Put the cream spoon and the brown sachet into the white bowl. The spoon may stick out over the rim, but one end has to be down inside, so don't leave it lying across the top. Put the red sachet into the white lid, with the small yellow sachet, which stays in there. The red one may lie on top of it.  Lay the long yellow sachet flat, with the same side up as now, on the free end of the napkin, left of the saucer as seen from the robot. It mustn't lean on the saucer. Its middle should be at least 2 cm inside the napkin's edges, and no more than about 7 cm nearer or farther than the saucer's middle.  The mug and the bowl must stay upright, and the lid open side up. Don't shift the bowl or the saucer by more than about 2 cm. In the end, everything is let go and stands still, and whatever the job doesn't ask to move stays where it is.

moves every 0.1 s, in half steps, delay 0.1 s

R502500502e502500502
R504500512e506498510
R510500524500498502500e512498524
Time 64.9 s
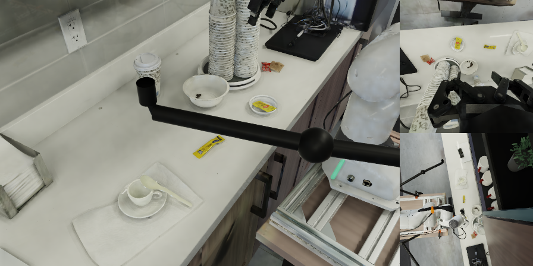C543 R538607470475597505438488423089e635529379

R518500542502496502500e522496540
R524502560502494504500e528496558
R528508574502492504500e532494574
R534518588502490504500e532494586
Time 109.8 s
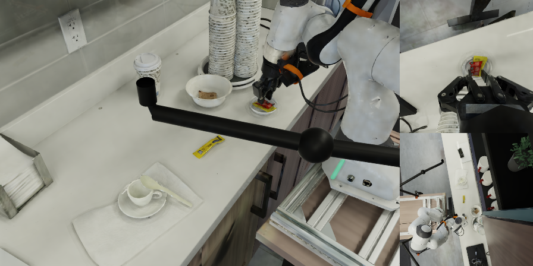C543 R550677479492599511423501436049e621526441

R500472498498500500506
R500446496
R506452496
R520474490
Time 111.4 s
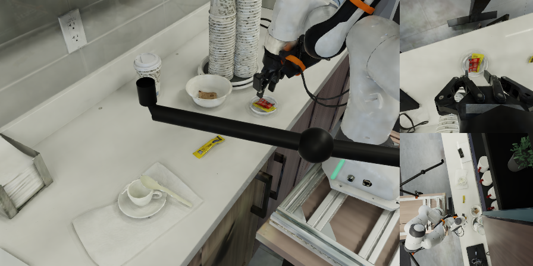C543 R550670478491599510423500436052e625524434

R478500496496516496500
R458498490492530492500
R438496482488542490500
R426494482490548488500
R426492480490552488500
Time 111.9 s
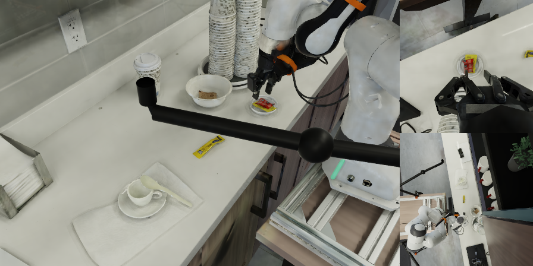C543 R544670474494600503414497448052e622524437

R432494478490554486500
R438496476496554488500
R440498474502554492500
R446500470506556492500e422480490
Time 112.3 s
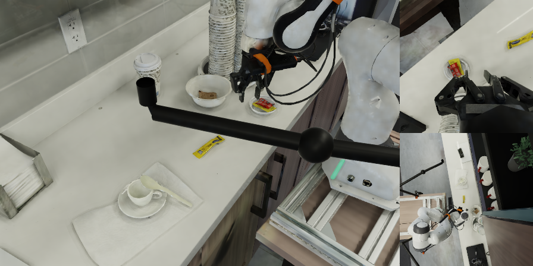C543 R534669467498600496404497471052e615523440

R450502468508556494500e420478480
R448502464508556496500
R448502462508556496500
R448504460510556498500
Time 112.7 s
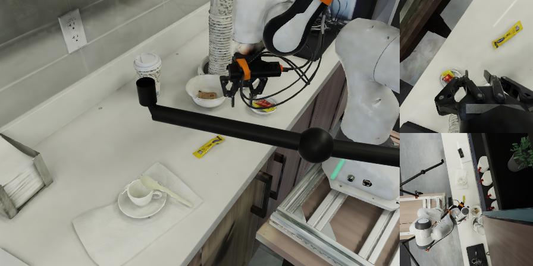C543 R528669460500600495400500496052e607522439

R448506456510556498500
R450508456510556498500
R450508454510556498500
R450508454512556498500
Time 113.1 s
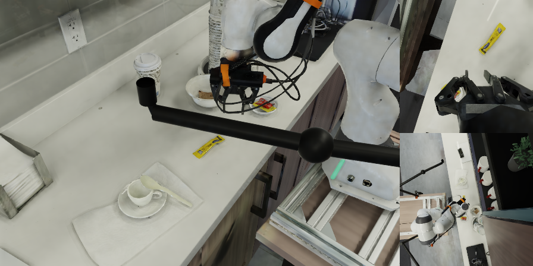C543 R521669451501600495402502522052e599520435

R450508454512556500500
R448508456512556500500
R448508456512556500500
R446510458512556500500
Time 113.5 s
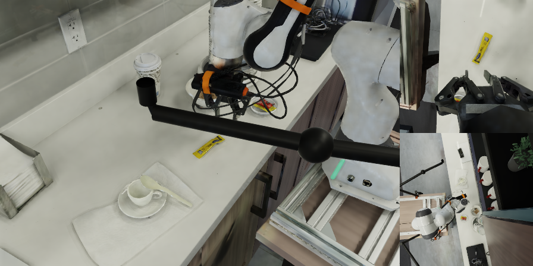C543 R515670441502600495412504547052e590518429

R444508460512556502500
R444522468514548502500
R448530482516540502500
R456532498518528502500e393518337
